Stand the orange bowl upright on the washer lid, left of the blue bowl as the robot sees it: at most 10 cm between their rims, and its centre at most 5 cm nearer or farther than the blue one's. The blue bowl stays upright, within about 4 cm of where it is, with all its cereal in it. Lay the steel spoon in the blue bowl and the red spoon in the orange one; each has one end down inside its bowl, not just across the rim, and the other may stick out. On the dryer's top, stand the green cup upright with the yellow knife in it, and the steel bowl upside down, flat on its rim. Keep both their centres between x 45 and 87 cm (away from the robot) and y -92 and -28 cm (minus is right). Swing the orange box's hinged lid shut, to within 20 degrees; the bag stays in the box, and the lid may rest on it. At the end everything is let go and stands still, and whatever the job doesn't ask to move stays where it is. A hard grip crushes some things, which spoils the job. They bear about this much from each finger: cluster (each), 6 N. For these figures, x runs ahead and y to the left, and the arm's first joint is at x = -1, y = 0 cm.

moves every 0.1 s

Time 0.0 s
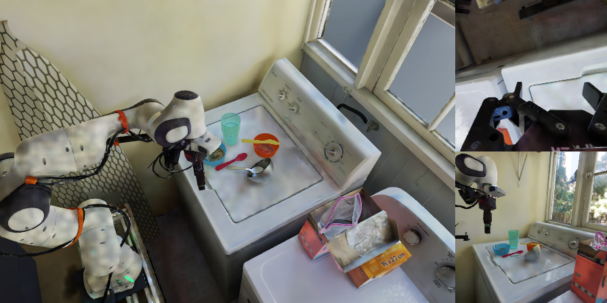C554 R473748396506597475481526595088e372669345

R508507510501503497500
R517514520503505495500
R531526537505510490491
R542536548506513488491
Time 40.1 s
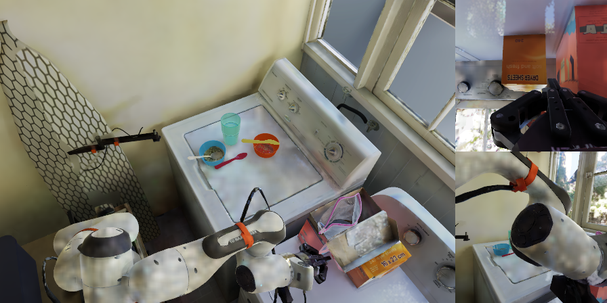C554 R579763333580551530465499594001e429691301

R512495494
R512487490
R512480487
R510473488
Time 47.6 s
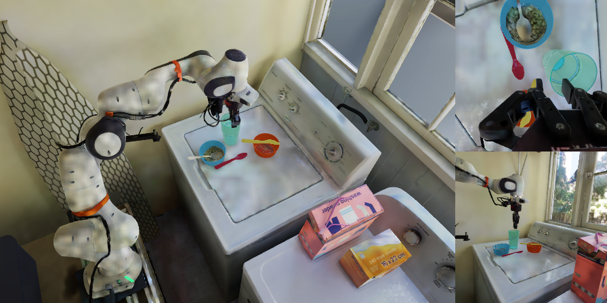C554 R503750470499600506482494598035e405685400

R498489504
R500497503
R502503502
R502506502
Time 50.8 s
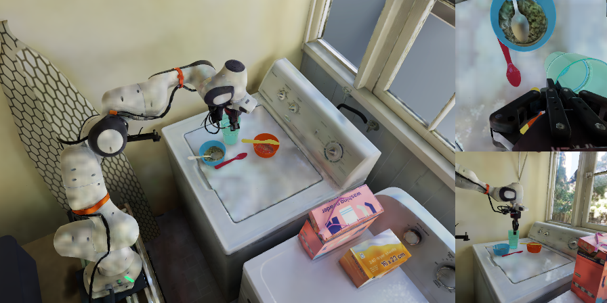C554 R503764472499600505481495598004e404688403

R498498500
R498498500
R498498500
R499498499
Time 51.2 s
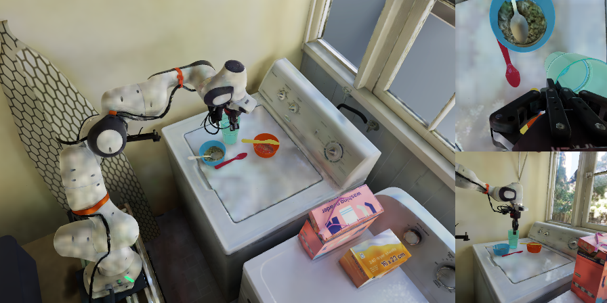C554 R503764473499600506481494598004e404688403

hold
hold
hold
hold
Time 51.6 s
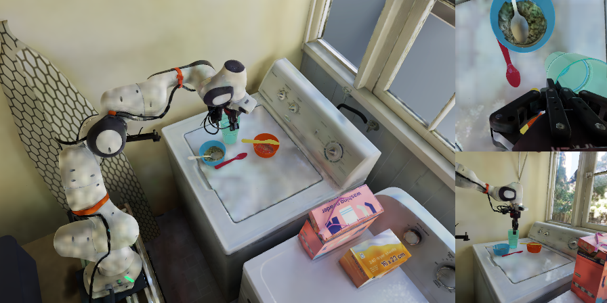C554 R503763472499600506481494598004e403687402

hold
R501489499
R501478498
R504466487
R505457476499502501497
R509449456498503502497
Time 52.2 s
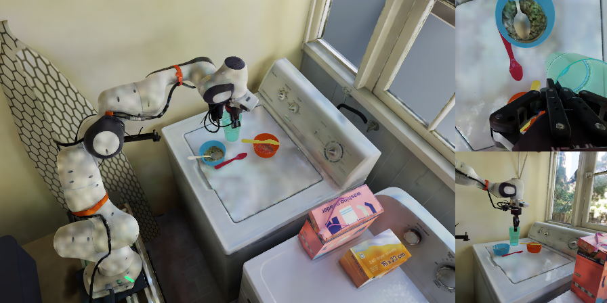C554 R505756469500600508483492598004e403685400

R512445440497504502497
R514444429497505502497
R513445424498505502497
R512453420498504503497
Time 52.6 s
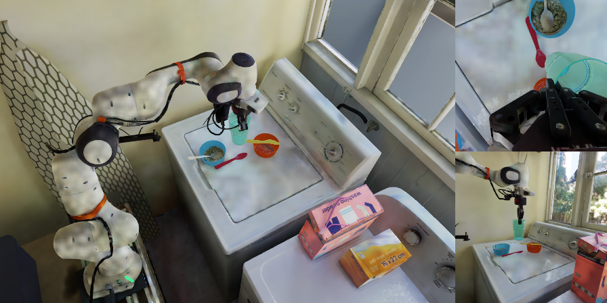C554 R512739450502600508489492599004e404679391

R511460418498504503497
R512469416498505503497
R513475415498505503497
R514482414497505502497
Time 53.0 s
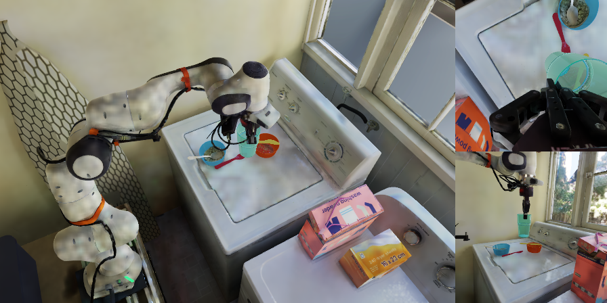C554 R518729425501600509496491600004e405673380

R514486413497505502497
R515491412497505502497
R515494412496505502497
R515498411496505502497
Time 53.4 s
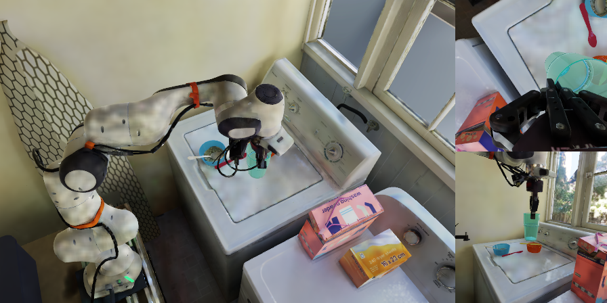C554 R525726399502600509503491600004e407670371

R516500412496506502497
R518504411496506502497
R520507411496506501497
R521514412497506500497
